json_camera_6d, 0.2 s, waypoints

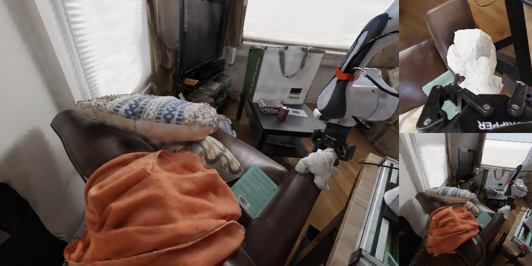R 502 104 708, 2 86 52, 35 48 -80, 89. Camera 717, 7 -81 -58
{"arm": {"position": [0.502, 0.104, 0.708], "rotation": [0.935, -0.195, 0.295, 0.354, 0.478, -0.804], "gripper": 0.089}}

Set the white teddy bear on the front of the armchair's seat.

{"arm": {"position": [0.500, 0.114, 0.714], "rotation": [0.935, -0.187, 0.300, 0.354, 0.477, -0.804], "gripper": 0.089}}
